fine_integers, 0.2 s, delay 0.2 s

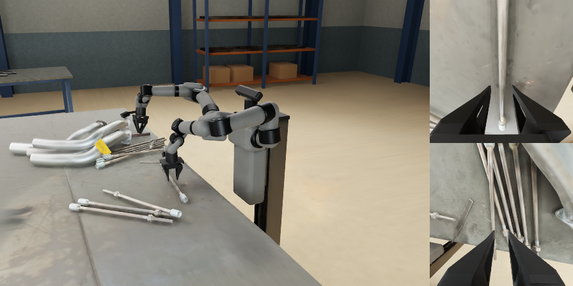R 398 -567 130, 17 15 -97, 6 -99 -14, 24. L 387 -97 35, 0 2 -100, -99 11 0, 39. Base. Camera 943 1419 795, -43 -84 -34, -89 46 0
39788,-56651,13032,-29807,-677,-2558,2375,38703,-9672,3492,-20931,23293,209,3932,0,0,0

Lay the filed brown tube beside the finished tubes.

39789,-56651,13034,-29807,-680,-2552,2434,38641,-9962,2001,-21007,23352,140,3927,-17,-13,-2
